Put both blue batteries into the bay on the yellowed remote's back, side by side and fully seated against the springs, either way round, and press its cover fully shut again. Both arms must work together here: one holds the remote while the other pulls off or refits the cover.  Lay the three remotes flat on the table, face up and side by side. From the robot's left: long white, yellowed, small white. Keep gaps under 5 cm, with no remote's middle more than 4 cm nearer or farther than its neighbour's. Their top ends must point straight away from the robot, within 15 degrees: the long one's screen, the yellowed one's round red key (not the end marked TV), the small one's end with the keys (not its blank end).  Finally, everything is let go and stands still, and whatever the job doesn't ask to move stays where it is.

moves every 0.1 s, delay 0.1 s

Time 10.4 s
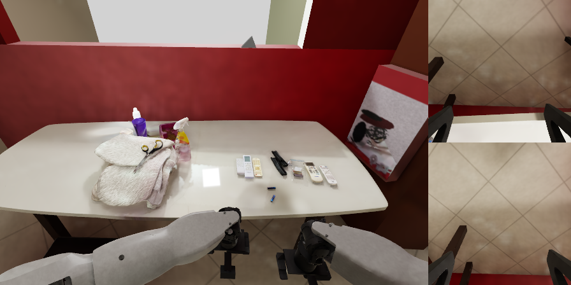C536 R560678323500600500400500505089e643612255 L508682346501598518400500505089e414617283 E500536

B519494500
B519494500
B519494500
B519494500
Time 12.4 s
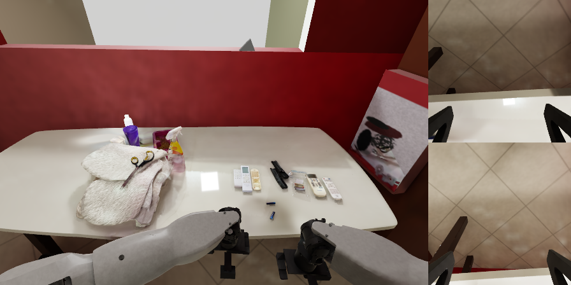C535 R562671324500600500400500506089e644605255 L510675348501598518400500506089e415610286 E500536

B519494500
B519494500
B519495500
B519495500
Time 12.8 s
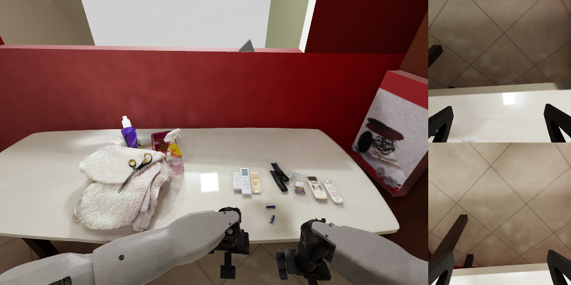C536 R566677317500600500400500505089e649611249 L514682341501598518400500505089e419617278 E500536

B519495500
B519494500
B519494500
B519494500
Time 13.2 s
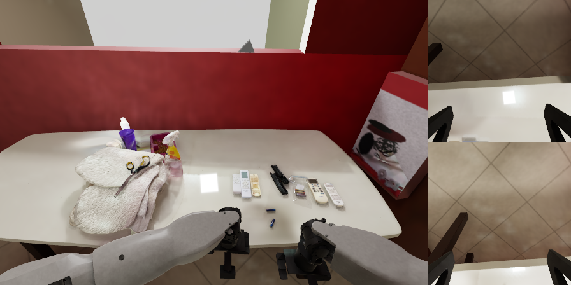C535 R562678324500600500400500504089e646612256 L510683347501598518400500505089e416618284 E500536

B519494500
B519494500
B519494500
B519494500
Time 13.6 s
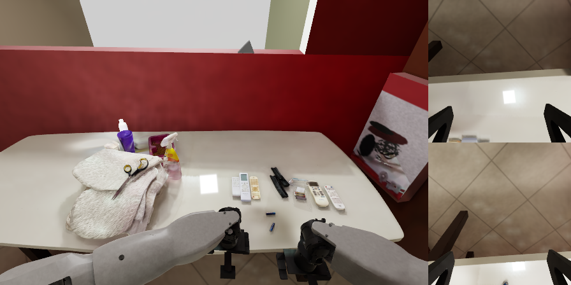C535 R565674324500600500400500504089e649608257 L513678347501598518400500504089e419614283 E500536

B519494500
B519494500
B519494500
B519494500
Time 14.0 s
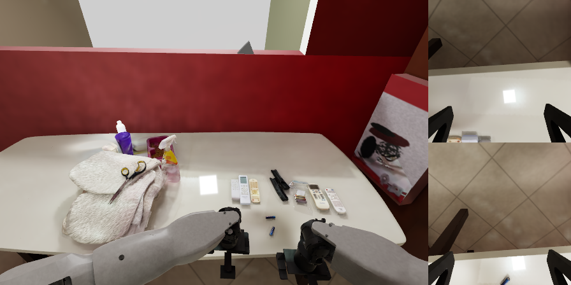C536 R561680321500600500400500505089e644613252 L509684344501598518400500505089e415619282 E500536

B519494500
B519494500
B519494500
B519495500
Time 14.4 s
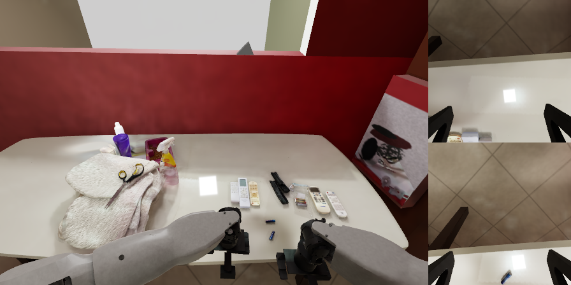C536 R562680320500600500400500504089e646614253 L510684343501598518400500504089e416619280 E500536

B519495500
B519495500
B519494500
B519494500
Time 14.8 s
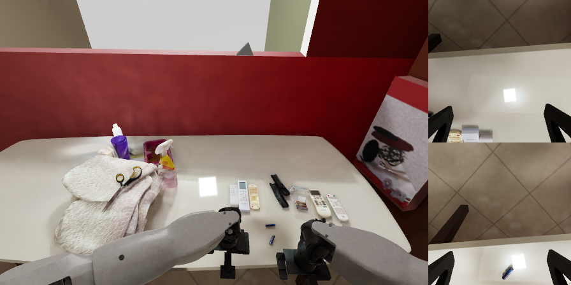C535 R564677322500600500400500505089e647611255 L512681346501598518400500505089e417616283 E500536

B519494500
B519494500
B519494500
B519494500
